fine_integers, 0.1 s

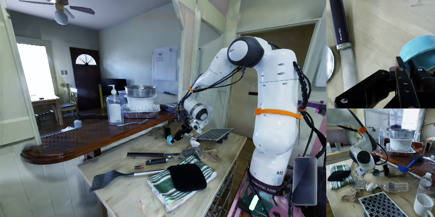R 514 -34 48, 48 50 -73, 62 -78 -12, 8. Camera 12 632 515, 64 -72 -27, -74 -67 2
51390,-3427,4840,-25054,-8065,-9252,847

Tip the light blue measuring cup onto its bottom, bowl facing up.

50248,-2935,6890,-26645,-9642,-7455,7
